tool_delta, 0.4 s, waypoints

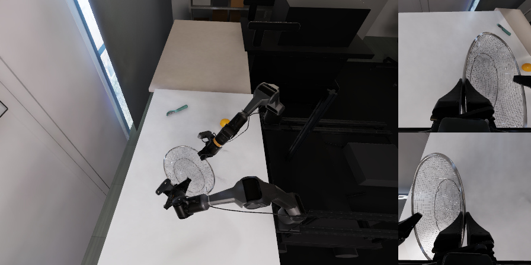R 24 918 562, -51 85 -9, 68 47 57, 7. L -107 920 398, -22 72 66, 65 -40 65, 6. Camera 1001, 0 78 62, 100 0 0

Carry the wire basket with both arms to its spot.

R505490482502500499494 L510508484500499502495
